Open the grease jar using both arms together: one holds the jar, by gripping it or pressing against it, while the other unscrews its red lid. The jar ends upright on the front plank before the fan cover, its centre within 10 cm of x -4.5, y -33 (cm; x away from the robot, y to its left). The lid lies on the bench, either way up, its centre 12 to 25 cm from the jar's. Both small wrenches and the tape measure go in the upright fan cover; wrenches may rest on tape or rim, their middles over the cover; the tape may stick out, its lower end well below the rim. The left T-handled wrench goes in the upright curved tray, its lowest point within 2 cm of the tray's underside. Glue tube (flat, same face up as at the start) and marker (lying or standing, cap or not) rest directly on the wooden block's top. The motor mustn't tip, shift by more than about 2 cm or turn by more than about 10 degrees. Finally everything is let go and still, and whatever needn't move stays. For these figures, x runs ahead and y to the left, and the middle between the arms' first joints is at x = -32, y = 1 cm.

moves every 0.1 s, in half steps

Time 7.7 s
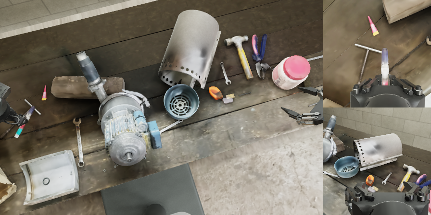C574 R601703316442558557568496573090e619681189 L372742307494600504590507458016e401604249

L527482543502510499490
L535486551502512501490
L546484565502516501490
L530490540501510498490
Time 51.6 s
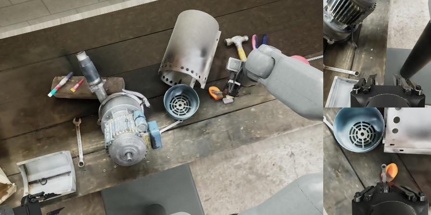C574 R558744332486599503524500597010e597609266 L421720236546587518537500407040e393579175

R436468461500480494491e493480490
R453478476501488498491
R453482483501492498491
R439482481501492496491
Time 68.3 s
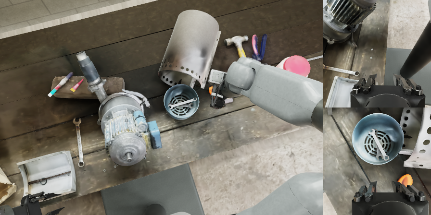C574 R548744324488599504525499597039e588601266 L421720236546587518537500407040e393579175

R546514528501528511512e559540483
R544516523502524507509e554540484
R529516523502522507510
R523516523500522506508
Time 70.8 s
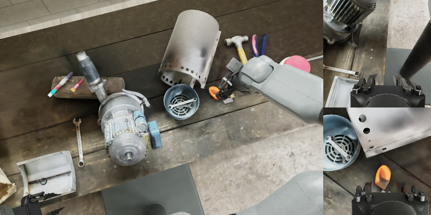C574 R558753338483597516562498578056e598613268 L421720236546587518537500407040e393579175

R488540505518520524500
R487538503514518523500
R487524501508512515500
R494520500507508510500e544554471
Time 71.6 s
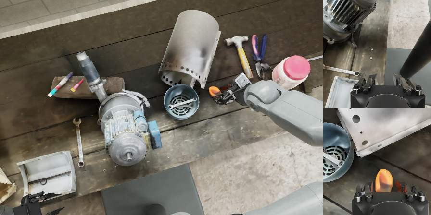C574 R556763340470590533573499568056e614631258 L421720236546587518537500407040e393579175

R495512503505504505500e522540479
R498514499503504505500e525546476
R493510502504504507500
R495504503
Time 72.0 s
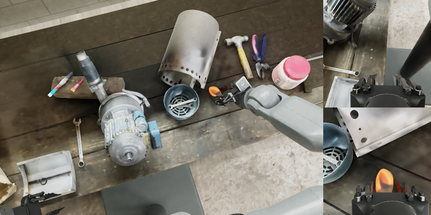C574 R555765340468588536574499567056e617637255 L421720236546587518537500407040e393579175

R498502501499502502460
R498500501500500500460
R499500502500500500460
R502500501500500500460
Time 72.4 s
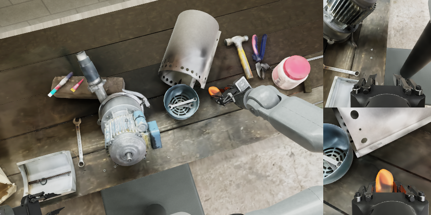C574 R555765340468588536575500567041e617637255 L421720236546587518537500407040e393579175

R502500501500500500460
R502500501500500500460
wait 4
R505478491489500487490
R507454483480498476490
R486430475481490472490
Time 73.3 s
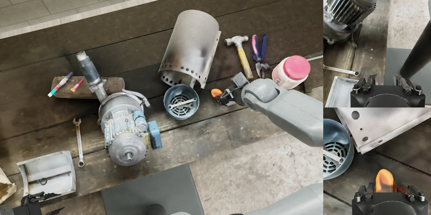C574 R557761336478594526575499566040e613629258 L421720236546587518537500407040e393579175

R473420472483484470490
R450416455485480471490e408374541
R438414447489476474490e391364532
R435434457491480479490
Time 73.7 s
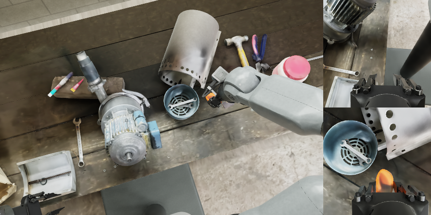C574 R548746327493599514566494575040e597609265 L421720236546587518537500407040e393579175

R434456477494490486490
R435472486495496488490e397438535
R433486496494500490490e383442540
R432492506496502491490
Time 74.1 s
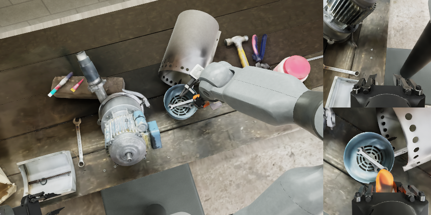C574 R534741324499600509566493575040e578598272 L421720236546587518537500407040e393579175

R428496513497504495490
R446498506497502497490e400470522
R448502508497504495490e385468518
R445502512496506491490
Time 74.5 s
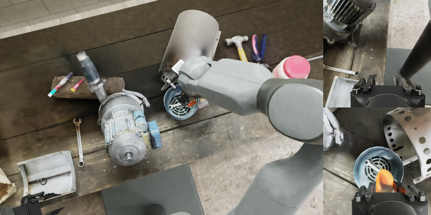C574 R523741326501600506570494572040e560594277 L421720236546587518537500407040e393579175

R447502512497504495490
R460514508e416494510
R471524506499500498490e416498512
R481538507498500493490
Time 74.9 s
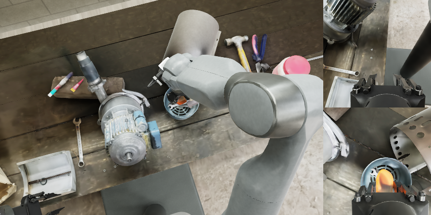C574 R515744328503600505571494570040e546594280 L421720236546587518537500407040e393579175

R483546508
R485546502
R487536501
R488528499
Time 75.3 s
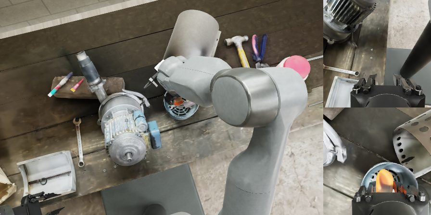C574 R513752329504600505571494570040e541599285 L421720236546587518537500407040e393579175

R490522499
R490518497
R490516499
R490514499
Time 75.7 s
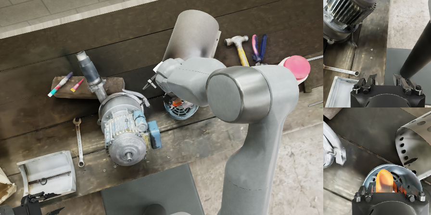C574 R512755329504600504571494570040e539601287 L421720236546587518537500407040e393579175

R492512500
R492512500
R492512500
R492508498
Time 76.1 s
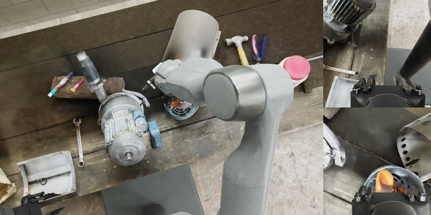C574 R511757329504600504571494570040e538603288 L421720236546587518537500407040e393579175

R494504498500498500514
R494500498500498500509
R494500498500500500508
R494500498
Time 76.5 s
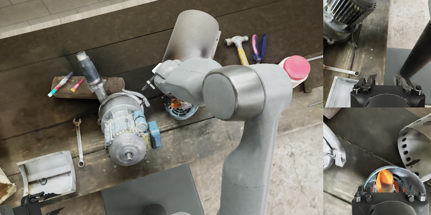C574 R511757329504600504571494570048e538603288 L421720236546587518537500407040e393579175

R496500499
hold
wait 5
R502456499
R507410498
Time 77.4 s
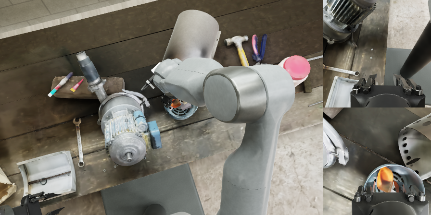C574 R511753328505600503571494570048e539601286 L421720236546587518537500407040e393579175

R514410502501490502500
R523436498501484502500
R539462486499476502500e533464464
R547470482501466504500e532464461
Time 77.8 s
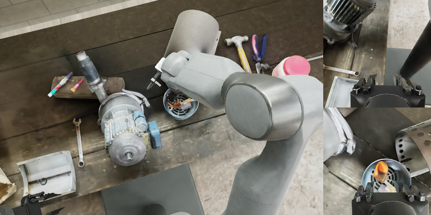C574 R515741327502600505558495581048e546592278 L421720236546587518537500407040e393579175

R557474481501464504500
R558474479499466504500
R559478483499466504500e547478465
R561482488500466506500e549482466
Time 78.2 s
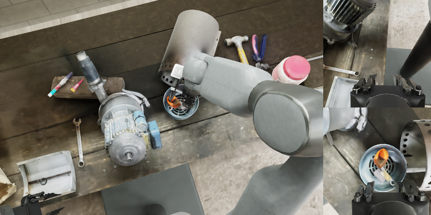C574 R526736324498600505533496594048e555587271 L421720236546587518537500407040e393579175

R572486493499468504500
R577490499499470504500
R557494504499480504500e577514486
R557498510499486504500e586526489
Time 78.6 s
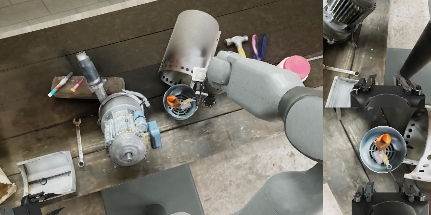C574 R540735324496600503513498599048e566587267 L421720236546587518537500407040e393579175

R558500516498484508500
R569500519498482506500
R548500513499490502500e570530488
R548498515499498502540e581538485
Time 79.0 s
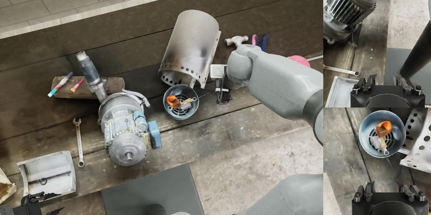C574 R551734326495600501503499600053e578592265 L421720236546587518537500407040e393579175

R548496522499496510540
R567496527500496508530
R551498516499500502512e561536484
R551494518501506502500e570544478
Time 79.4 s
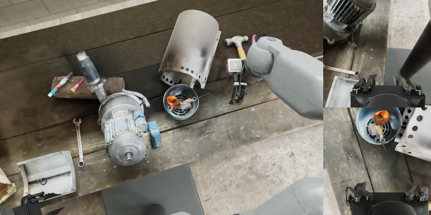C574 R562734330492600500500500600088e590598263 L421720236546587518537500407040e393579175

R548490528502510509500
R566490533502512507500
R548494522501508504500e550542483
R548494520499508504500e558552479
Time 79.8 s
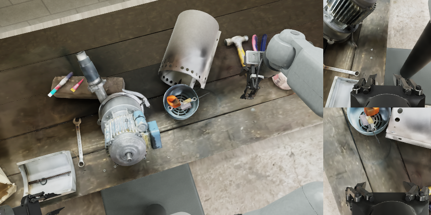C574 R573732335489599500506500600088e599605259 L421720236546587518537500407040e393579175

R548490528502510507500
R562490532503512505500
R547492519501510504500e537542486
R541496518501508502500e542552485
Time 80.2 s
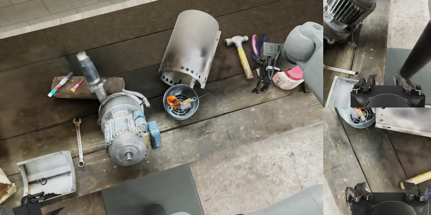C574 R583730339487599502513500599088e605612257 L421720236546587518537500407040e393579175

R530496519502508507500
R531496517501508504500
R527496514
R521498508499504502500e525540492
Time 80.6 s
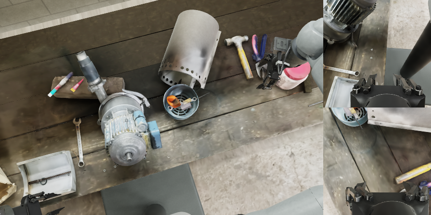C574 R589728342485599503517500599088e609617256 L421720236546587518537500407040e393579175

R517500505e528546489
R508500508501504504500
R510500507
R513500504
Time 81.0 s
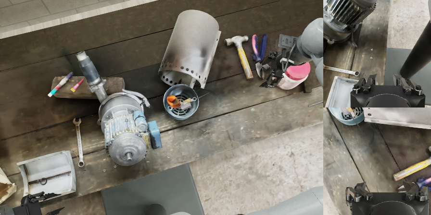C574 R591728344484599503518500598088e612622255 L421720236546587518537500407040e393579175

R512502503499502502500e512522495
R512500503e514524494
R506502502
R504504499
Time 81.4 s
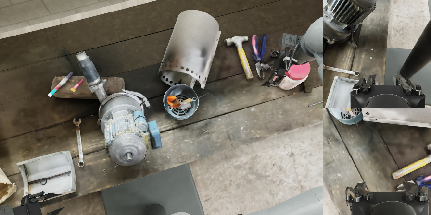C574 R593727345484599503519500598088e613625255 L421720236546587518537500407040e393579175

R502504499
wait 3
R498502501501500502500e502506499
R488506507502502507500e506518500
R475510516503504513500e512532503
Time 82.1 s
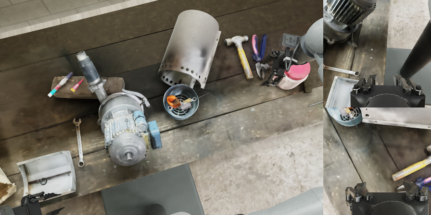C574 R591728346480598505520499598088e614627255 L421720236546587518537500407040e393579175

R466516524505506520500e515548504
R466518526505508526500e519562499
R472518527506512529500e523574492
R486514527508518531500e526580482
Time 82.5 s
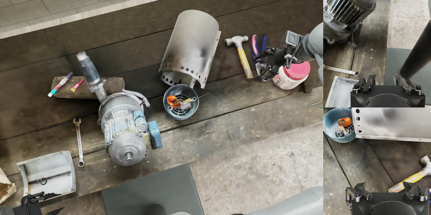C574 R585730352464593511526499597088e618639254 L421720236546587518537500407040e393579175

R506510522507524533500e527584470
R532506519509528536500e526584459
R561502513511532534500e525580447
R593500501510538530500e525572434
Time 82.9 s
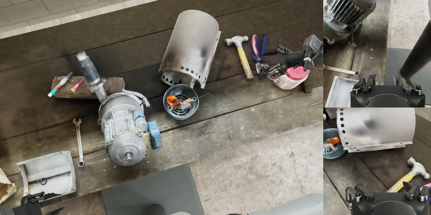C574 R592729356447581527545499590088e623654246 L421720236546587518537500407040e393579175

R618492487511540526500e521562427
R635486478510540524500e518552422
R645482466511540520500e513540423
R646476460513538514500e511528424
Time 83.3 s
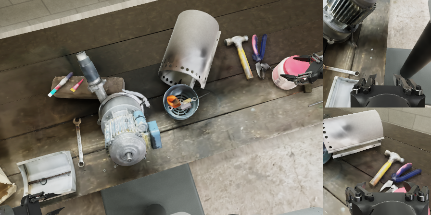C574 R618725352446569548567501574088e626664231 L421720236546587518537500407040e393579175

R638476453510534509500e507518429
R617478452507528506500e504510441
R588480460505522504500e502506455
R553486475503514503500e502502471
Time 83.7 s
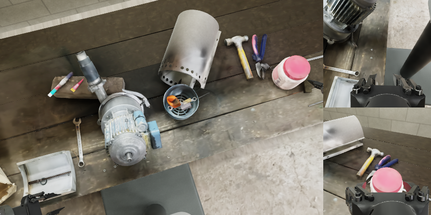C574 R639721344453565560579500562088e627666221 L421720236546587518537500407040e393579175

R522494489e501500488
R505500497
hold
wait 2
R492526512
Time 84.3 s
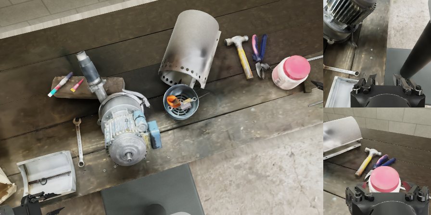C574 R641721344454564561580500560088e627666220 L421720236546587518537500407040e393579175

R487552525
R482560528
R482550526501500498500
R483542522
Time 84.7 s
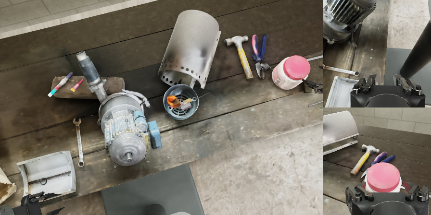C574 R638732349454564562581500559088e627665224 L421720236546587518537500407040e393579175

R483534518
R487526517
R492520514498500499500
R492516512
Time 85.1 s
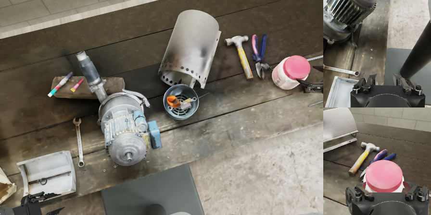C574 R636737352454564562581500559088e626665227 L421720236546587518537500407040e393579175

R490512512
R491510510
R493508509
R493508509
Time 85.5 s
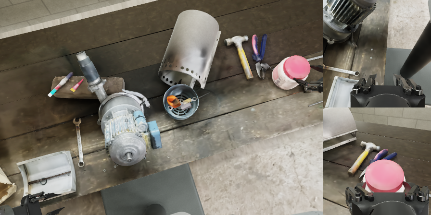C574 R635739353454564562581500559088e626664229 L421720236546587518537500407040e393579175

R493508510
R493506509
R496502505500500500460
R499498504500500500460
